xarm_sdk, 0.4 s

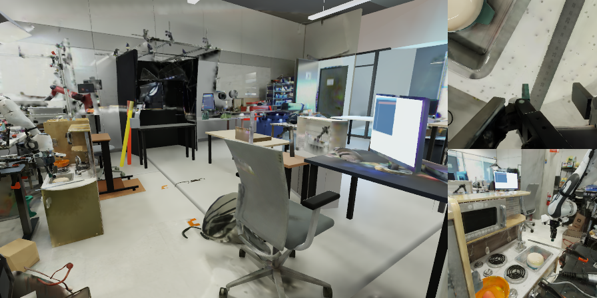R 548 -339 81, 4 -4 -100, 56 -83 5, 49. Camera 920 -2489 691, 47 86 -22, 88 -48 0
arm.set_servo_cartesian([548.1, -338.7, 80.6, 176.9, -0.6, 34.0])
arm.set_gripper_position(479)

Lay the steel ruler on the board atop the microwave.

arm.set_servo_cartesian([598.5, -338.5, 47.0, 180.2, 0.1, 13.4])
arm.set_gripper_position(482)
